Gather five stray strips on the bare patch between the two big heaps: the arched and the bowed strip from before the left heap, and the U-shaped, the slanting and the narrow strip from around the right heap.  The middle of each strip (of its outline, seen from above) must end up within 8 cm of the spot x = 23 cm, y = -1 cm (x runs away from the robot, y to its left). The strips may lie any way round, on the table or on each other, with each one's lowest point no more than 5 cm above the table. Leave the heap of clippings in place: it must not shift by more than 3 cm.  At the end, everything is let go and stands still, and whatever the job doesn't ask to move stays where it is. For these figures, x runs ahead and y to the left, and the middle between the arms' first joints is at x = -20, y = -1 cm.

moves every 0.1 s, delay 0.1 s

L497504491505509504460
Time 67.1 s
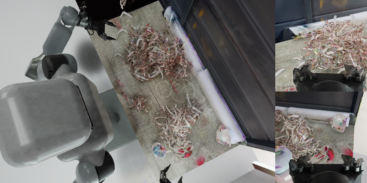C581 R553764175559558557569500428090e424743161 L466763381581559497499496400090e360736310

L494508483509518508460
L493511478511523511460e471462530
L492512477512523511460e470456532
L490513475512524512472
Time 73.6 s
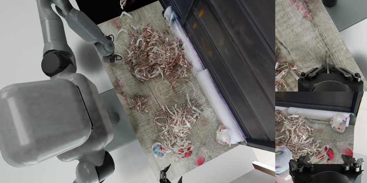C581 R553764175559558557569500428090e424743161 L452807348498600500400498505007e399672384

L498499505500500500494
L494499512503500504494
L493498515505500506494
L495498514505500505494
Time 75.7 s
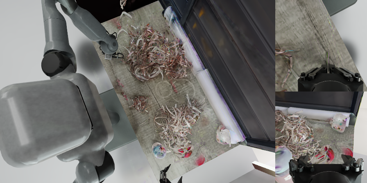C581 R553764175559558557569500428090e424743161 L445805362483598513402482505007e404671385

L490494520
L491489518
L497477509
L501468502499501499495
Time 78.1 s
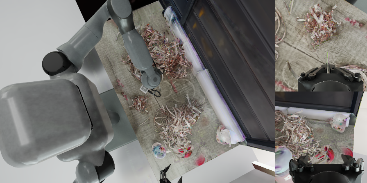C581 R553764175559558557569500428090e424743161 L516788298497600503416496554007e477673363

L531537491499505499495
L516540497499503499495
L503532501
L500521501e506505492
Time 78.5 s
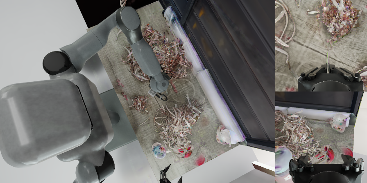C581 R553764175559558557569500428090e424743161 L527802294498600501419498559007e484680356

L501509500e506498494
L500503501
hold
hold
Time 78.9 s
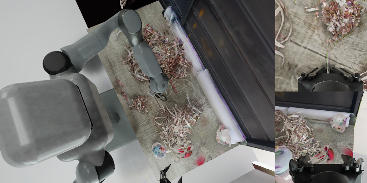C581 R553764175559558557569500428090e424743161 L527806294498600501420498559007e485681354

hold
L501499500500500500515
L501499500500500500515
L501500500500500500512
hold
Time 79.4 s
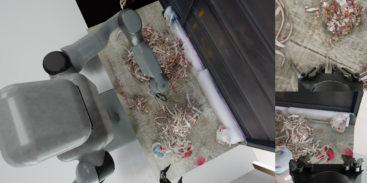C581 R553764175559558557569500428090e424743161 L527805294498600501419498559019e485681354

hold
hold
hold
L500488500
L500475500
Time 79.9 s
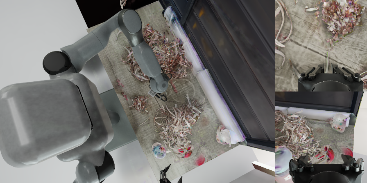C581 R553764175559558557569500428090e424743161 L527805294498600501419498559020e485680355

L491459505500498499500
L480451510500496499500
L462464518500496500500
L449480522500496500500
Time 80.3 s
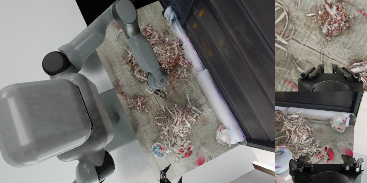C581 R553764175559558557569500428090e424743161 L522790298499600501417499556020e479672361

L439493526500495501500
L439496526500496500500
L441498529500496500500
L441498530499495501500
